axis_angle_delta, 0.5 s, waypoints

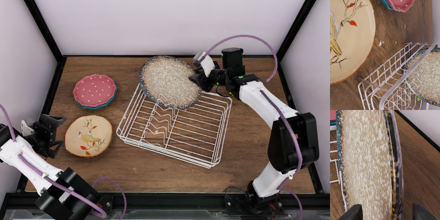R 435 -99 227, 55 66 -51, 81 -58 12, 35. L 201 366 208, 70 -35 -63, 57 -26 78, 87. Camera -178 7 935, 54 1 -84, 0 -100 -1

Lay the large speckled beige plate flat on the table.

right position: 1.3 1.3 0.3; rotation: 0.67 -0.73 -0.14 1.9; gripper: 3.6
left position: 0.0 0.0 0.0; gripper: 8.8
